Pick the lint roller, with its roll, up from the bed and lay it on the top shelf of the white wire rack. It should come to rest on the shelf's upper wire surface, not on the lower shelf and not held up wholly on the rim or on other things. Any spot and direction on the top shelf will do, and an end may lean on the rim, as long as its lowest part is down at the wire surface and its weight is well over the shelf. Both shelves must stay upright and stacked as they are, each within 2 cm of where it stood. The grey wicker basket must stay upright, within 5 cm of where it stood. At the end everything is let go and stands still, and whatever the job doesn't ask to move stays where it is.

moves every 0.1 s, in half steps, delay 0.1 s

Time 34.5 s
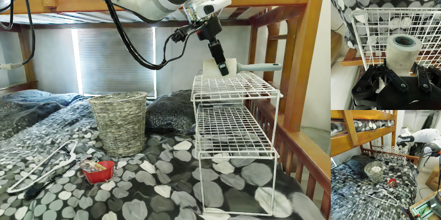C517 R548525430542591503515490598060e423469358

R504546493
R500540494
R495528495
R495520495
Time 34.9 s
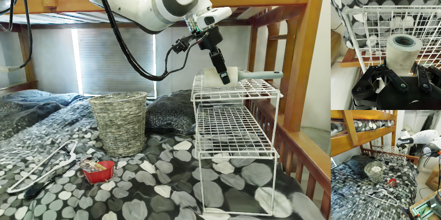C517 R550532430543590503515490598060e423470358

R497512495501500498528
R498506493501500498528
R497504495501498498528
R495504495500498500520
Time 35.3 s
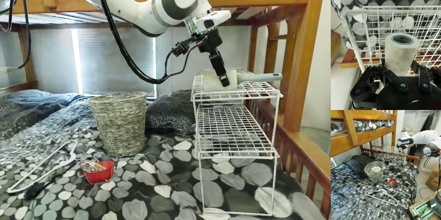C517 R550533430543590503515490598073e423470358

R495506495500498500511
R493506494
R493506494
R493504494
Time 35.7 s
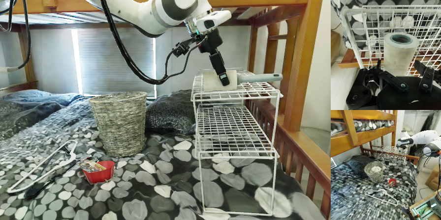C517 R550534430544590503515489598088e423470358

R493500496
R492496498
R492494500
R494496500
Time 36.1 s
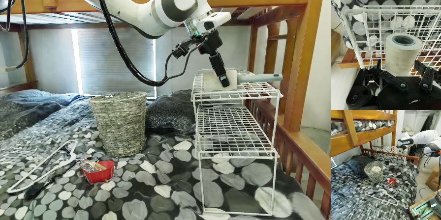C517 R550534429544590503515490598088e423470358

hold
R486476498
R476452498
R453418490
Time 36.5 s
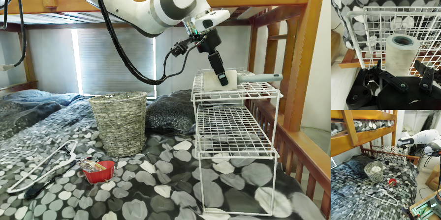C517 R549533429544590503514489598088e422469357

R433392479
R411382460
R399384445499504504500
R397406434499506504500
